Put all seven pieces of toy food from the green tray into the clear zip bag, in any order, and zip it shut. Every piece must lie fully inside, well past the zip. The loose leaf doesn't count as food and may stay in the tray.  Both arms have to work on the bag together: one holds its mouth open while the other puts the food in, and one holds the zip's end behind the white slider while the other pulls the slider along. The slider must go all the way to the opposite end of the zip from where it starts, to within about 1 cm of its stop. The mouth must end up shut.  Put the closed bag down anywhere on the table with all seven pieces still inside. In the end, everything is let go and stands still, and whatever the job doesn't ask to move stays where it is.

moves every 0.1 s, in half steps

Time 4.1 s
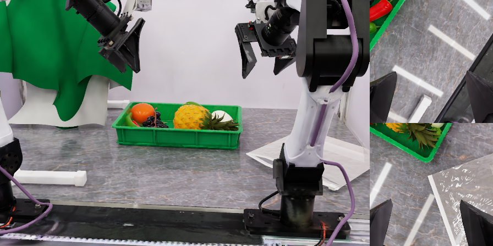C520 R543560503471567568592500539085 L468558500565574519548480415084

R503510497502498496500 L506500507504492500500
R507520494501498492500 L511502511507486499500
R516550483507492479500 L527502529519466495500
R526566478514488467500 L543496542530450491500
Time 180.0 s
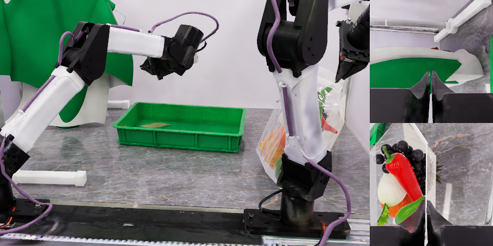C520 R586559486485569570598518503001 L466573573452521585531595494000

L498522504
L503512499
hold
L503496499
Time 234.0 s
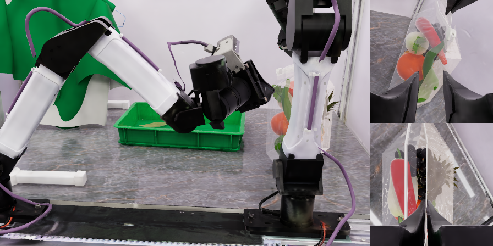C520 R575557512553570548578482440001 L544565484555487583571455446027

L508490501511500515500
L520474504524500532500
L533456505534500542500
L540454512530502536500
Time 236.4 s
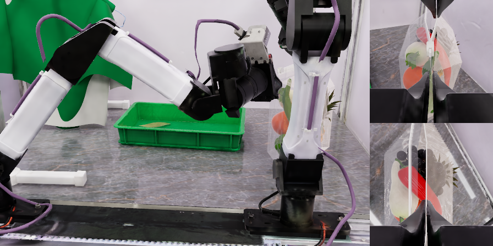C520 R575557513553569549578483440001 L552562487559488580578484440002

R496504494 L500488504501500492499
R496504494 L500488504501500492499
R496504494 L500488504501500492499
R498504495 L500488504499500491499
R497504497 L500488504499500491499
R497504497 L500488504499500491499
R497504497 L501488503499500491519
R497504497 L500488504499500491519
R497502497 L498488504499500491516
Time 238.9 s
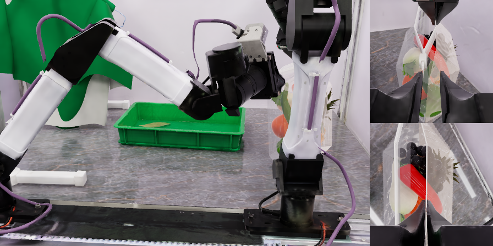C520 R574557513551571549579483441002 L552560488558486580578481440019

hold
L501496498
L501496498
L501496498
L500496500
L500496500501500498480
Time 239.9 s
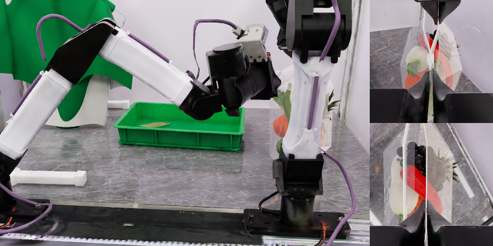C520 R574557512553570548579482441001 L552561488558487580578482440002

L502494501
L503494499
L503494499
L503494499
L503494499
L502494501
L503494499
L503494499
L503494499
L502494501
L502496501
L500496500
L501496498
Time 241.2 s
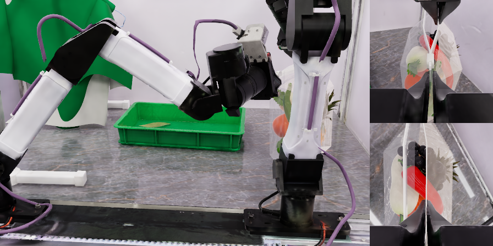C520 R575557512553570548578482441001 L552561488558486580578482440002

L501496498
L500494500
R498500499499500502514 L500496500
R498500499499500502509 L500496500
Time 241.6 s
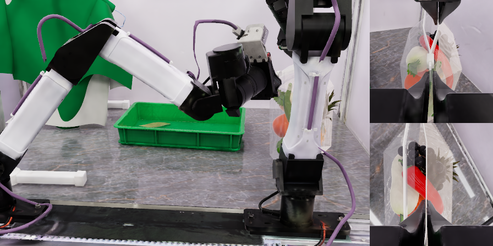C520 R574557512552570548578482440007 L552560488558486580578482440002

R498500499499500502508 L500496500
hold
hold
hold
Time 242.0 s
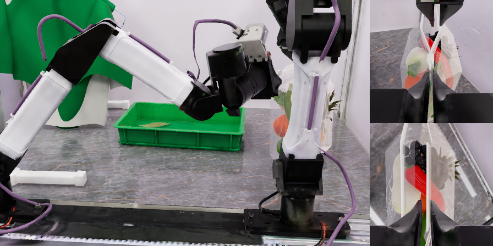C520 R574557512552571548578483440010 L552560488558486580578482440002

hold
R496488500
R494476500
R475460483500500504505
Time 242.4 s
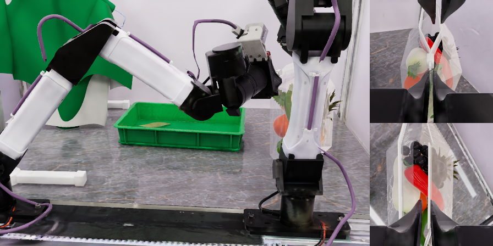C520 R574554512552570549578484440011 L552560488558485580578481440002

R459456468497500512505
R432482435493500527512
R413508407488502538509 L498504499
R410532389487504542511 L497504501
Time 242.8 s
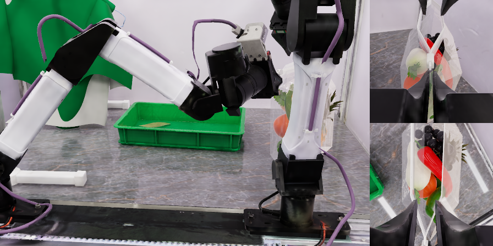C520 R564548504542575551580495441023 L552560488558485580577481440002

R410534383488504540506 L497504501
R431536404488506528500 L497504501
R453534431487506516500 L497504501
R476534464486506507500 L497504501
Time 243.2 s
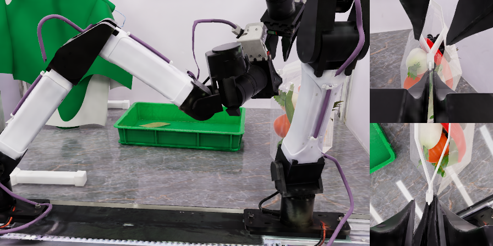C520 R554549491531581551580507441027 L552560488558485580577481440002

R490534483487506501500 L497504501
R497530492487504499500 L497504501
R500526496490502498500 L497504501
R500524496491500496500 L497502501
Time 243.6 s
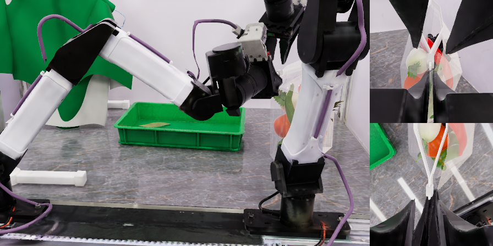C520 R553550489530582549579507439027 L552560488558485580578481440002

R501524498491500496500
R501520498493500497500
R502512501
R501506503
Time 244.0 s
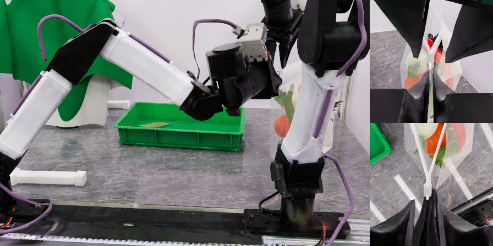C520 R553552489531583546579505439027 L552560488558485580578481440002

R501504503
hold
hold
hold
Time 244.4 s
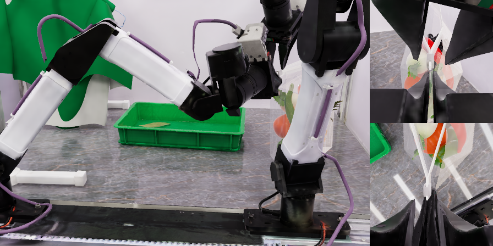C520 R553553489531584546579504439027 L552560488558486580578481440002

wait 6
R507500505
R510504506
R512512512
R513518516
R512518518
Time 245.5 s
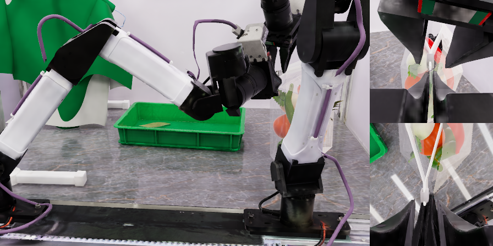C520 R554556489532584544579502438027 L552560488558486580578482440002

R509514519
R505504515506496502473
R504498512506496502473
R501492507506496502482
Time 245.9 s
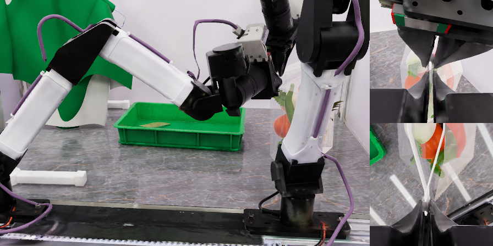C520 R555558491532584544579502438008 L552560488558486580578482440002

R502492505506498502493
R502492505506498502493
R502492505506498502493
R502492505
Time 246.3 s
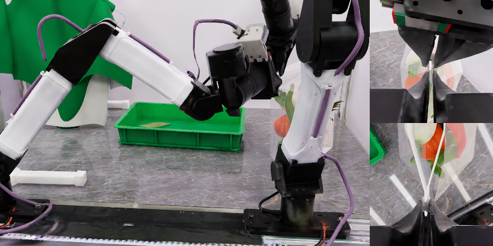C520 R555558491532584544579502439008 L552560488558486580578482440002

R500492504
R499492502
R499492502
R499494502
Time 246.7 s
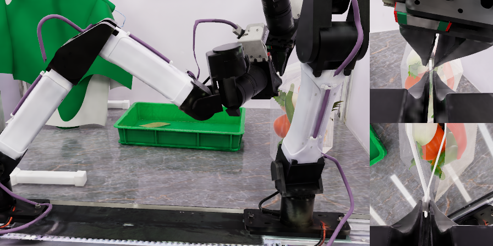C520 R555558491531584544579502439008 L552560488558486580578482440002

R499494502
R499494502
R500496500
hold
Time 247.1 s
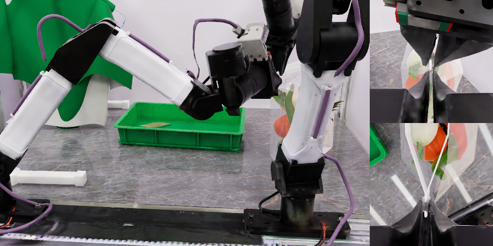C520 R555557491531584545580503440008 L552560488558486580578482440002

hold
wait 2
L500504500
hold
R505500509 L500504500
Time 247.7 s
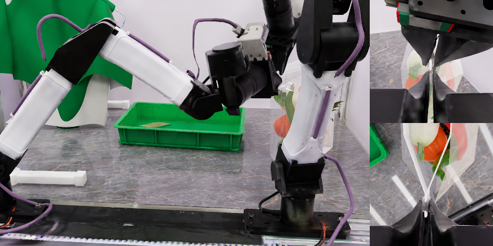C520 R555557491531583546580504440008 L552559488558485580578482440002

R511500515
R518500525 L500504500
R521500533 L499504502
R524500540 L498504504
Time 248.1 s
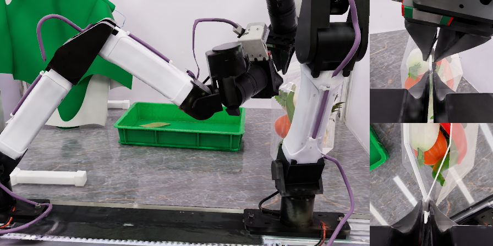C520 R557557493531583546579505439008 L553560488560485579577483439002

R526500548 L497504503
R539498564
R548496576502498496493
R558494589504496495493 L497498503
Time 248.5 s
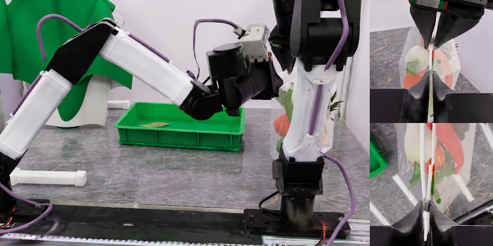C520 R562558499530585543578504438008 L553560488560486579577482439002

R563490598507496494493 L497498503
R564488600509496493493 L497494503
R565486603510496491493 L497494503
R566486601512496492493 L498494504
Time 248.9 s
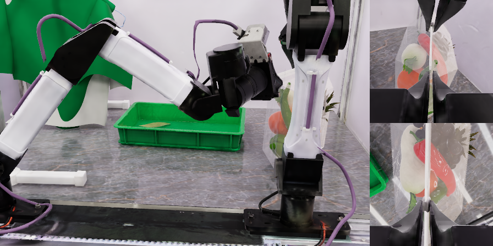C520 R571559509530585543579503438008 L553561488559487579577482439002

R567486604512496492493 L499494502
R571486605513498490493 L499494502
R572484608513498490493 L500494500
R572486608515498491493 L500496500
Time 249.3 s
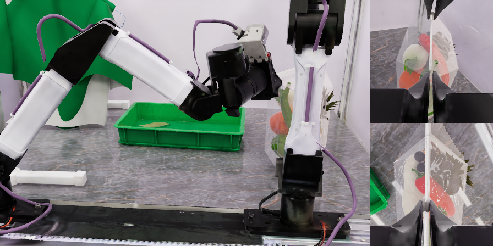C520 R579559521531585543579503439008 L552560488559486580578482440002

R573486606515498491493 L500496500
R566488597514498493493
R558488589514498493493
R552490578513498495493
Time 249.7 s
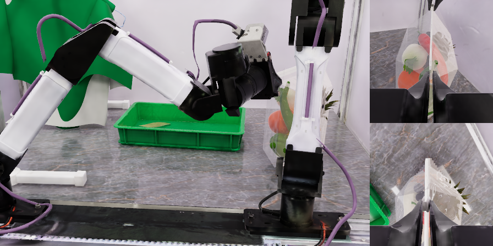C520 R587558531533583545579503439008 L552560488558486580578482440002

R546492571511498494493
R541494563510498496493
R537496557508498497493
R525498543507498499493 L503502499
